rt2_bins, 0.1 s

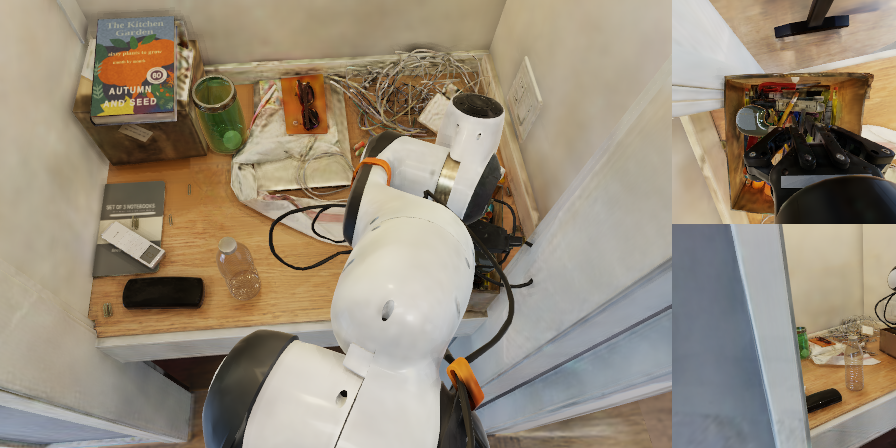R 619 -289 83, -19 2 -98, 11 99 -1, 22. Camera 235 -110 943, 46 1 -89, 1 -100 0

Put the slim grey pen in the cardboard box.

0 130 130 141 128 126 128 159
